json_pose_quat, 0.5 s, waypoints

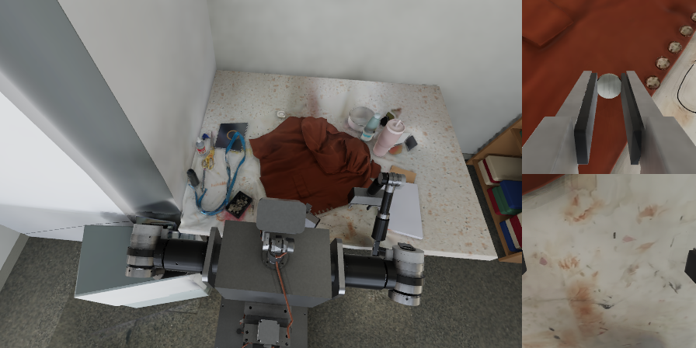R 391 -417 72, 1 -1 -100, 0 -100 1, 82. L 357 -169 69, 62 -35 -71, -50 -87 0, 12. Camera -184 34 1302, 50 3 -86, 9 -100 2
{"right": {"position": [0.391, -0.417, 0.072], "rotation": [0.003, 1.000, 0.001, 0.004], "gripper": 0.082}, "left": {"position": [0.357, -0.169, 0.069], "rotation": [0.096, 0.892, -0.238, 0.371], "gripper": 0.012}}

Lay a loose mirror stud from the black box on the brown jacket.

{"right": {"position": [0.390, -0.418, 0.072], "rotation": [0.004, 1.000, 0.001, 0.004]}, "left": {"position": [0.347, -0.192, 0.033], "rotation": [0.097, 0.892, -0.239, 0.372], "gripper": 0.008}}
